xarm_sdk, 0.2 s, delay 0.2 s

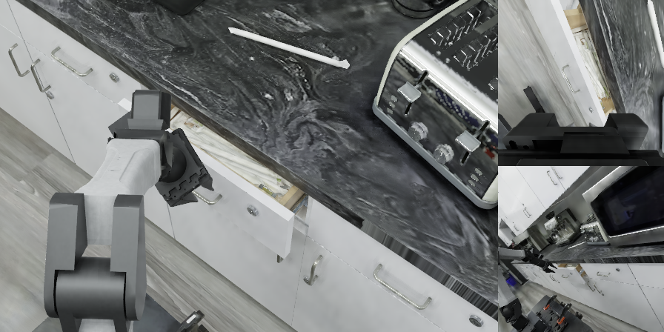R 367 190 4, 48 6 -88, 82 -39 42, 31. Camera -14 -213 965, 42 33 -85, 62 -78 0
arm.set_servo_cartesian([366.8, 190.1, 4.4, 154.5, -13.5, 71.0])
arm.set_gripper_position(351)

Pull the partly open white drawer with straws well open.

arm.set_servo_cartesian([380.8, 233.8, -48.7, 154.3, -1.2, 86.5])
arm.set_gripper_position(357)
